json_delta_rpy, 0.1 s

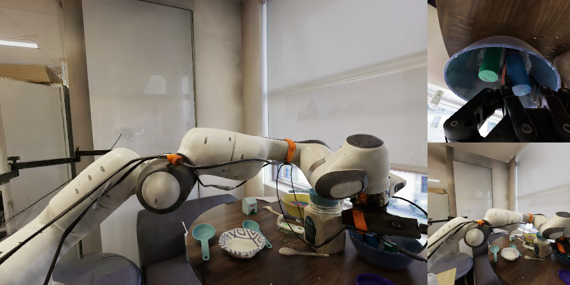R 842 -227 71, 47 18 -86, -51 85 -10, 29. Camera 172 -563 407, 43 90 -8, 90 -43 -2

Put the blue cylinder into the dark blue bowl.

{"arm": {"grip": 0.00}}
